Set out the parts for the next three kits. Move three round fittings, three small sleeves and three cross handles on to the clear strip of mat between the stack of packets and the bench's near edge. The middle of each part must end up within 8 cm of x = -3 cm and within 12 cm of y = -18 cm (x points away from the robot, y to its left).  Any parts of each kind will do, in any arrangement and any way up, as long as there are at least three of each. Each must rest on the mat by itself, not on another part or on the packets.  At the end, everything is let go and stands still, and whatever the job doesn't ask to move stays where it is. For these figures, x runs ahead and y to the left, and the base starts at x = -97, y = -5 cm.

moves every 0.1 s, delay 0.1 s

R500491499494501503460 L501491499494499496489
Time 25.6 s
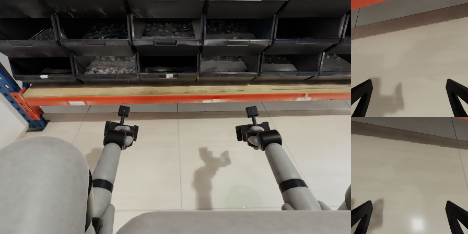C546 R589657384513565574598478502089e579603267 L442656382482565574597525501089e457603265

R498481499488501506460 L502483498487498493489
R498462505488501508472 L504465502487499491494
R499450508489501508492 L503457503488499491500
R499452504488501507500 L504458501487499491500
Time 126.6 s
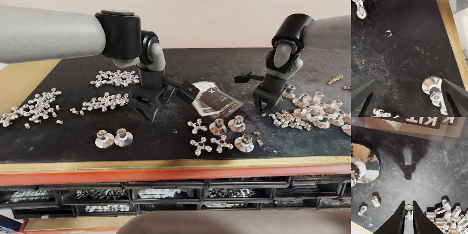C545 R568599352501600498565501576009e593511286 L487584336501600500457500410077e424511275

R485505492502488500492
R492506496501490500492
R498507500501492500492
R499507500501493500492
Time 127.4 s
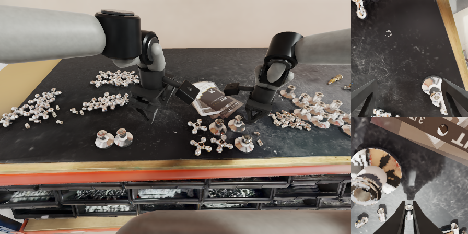C545 R563606349501600501547499588009e593512286 L487584336501600500457500410077e424511275

R498506500
R498504501
R499502502
R500501502501500500514
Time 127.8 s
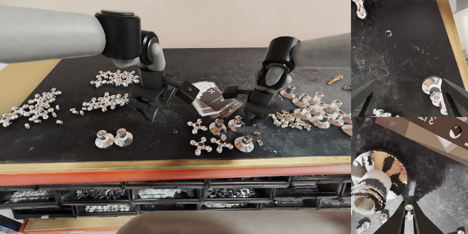C545 R562608348501600499546501589009e593513286 L487584336501600500457500410077e424511275

R501500503501500500514
R501499503501500500511
R500498503
R500498502
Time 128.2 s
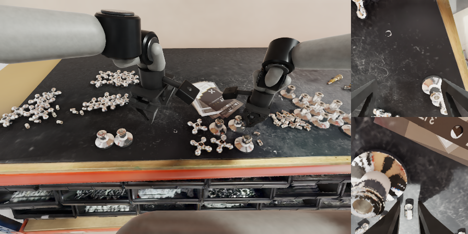C545 R562608348501600499546501589021e593513287 L487584336501600500457500410077e424511275

R500498502
R500498502
R500498502
R500498501
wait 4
R500491500
R500483500
R503474500
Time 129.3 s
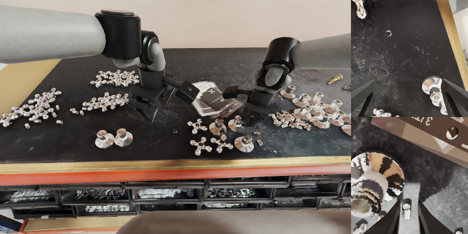C545 R562607349501600500546500589021e593512286 L487584336501600500457500410077e424511275

R505469499
R510465499
R514464498
R514466498
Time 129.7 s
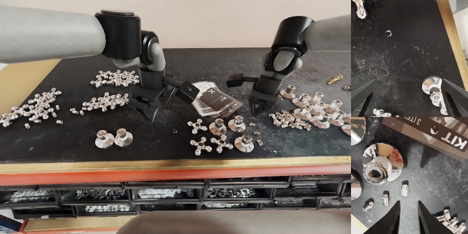C545 R564596350500600500545500589021e593506282 L487584336501600500457500410077e424511275

R513470498
R511475498
R510478498
R506487498
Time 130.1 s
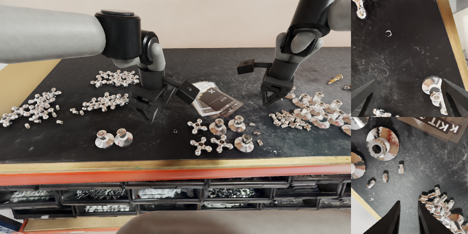C545 R569585349500600500546500589021e594501277 L487584336501600500457500410077e424511275

R503494498
R502498498
R502498498
R502498498
R502498498
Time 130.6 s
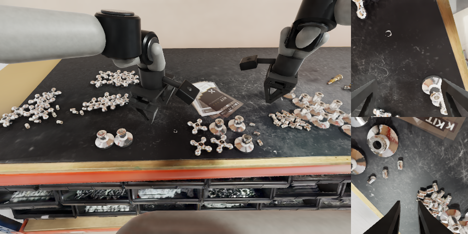C545 R569583349501600500546499589021e594500276 L487584336501600500457500410077e424511275

R502498499
R501498499
hold
hold
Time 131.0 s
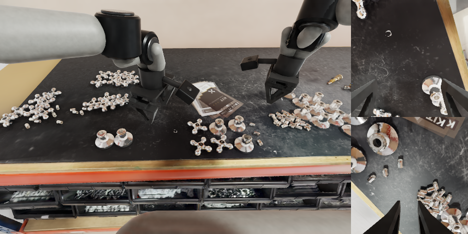C545 R570583349501600500546500589021e594499276 L487584336501600500457500410077e424511275

hold
hold
hold
hold
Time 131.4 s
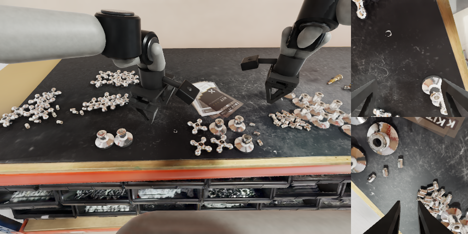C545 R570583349501600500546500589021e594499275 L487584336501600500457500410077e424511275

hold
hold
hold
hold
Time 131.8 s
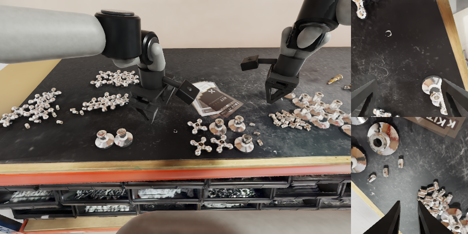C545 R570583349501600500546500589021e594499275 L487584336501600500457500410077e424511275

hold
hold
hold
hold
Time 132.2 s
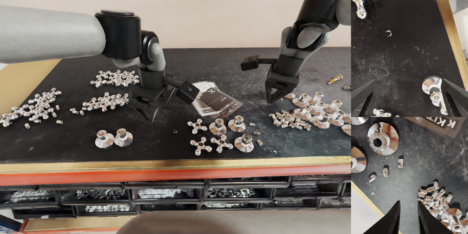C545 R570583349501600500546500589021e594499275 L487584336501600500457500410077e424511275

done
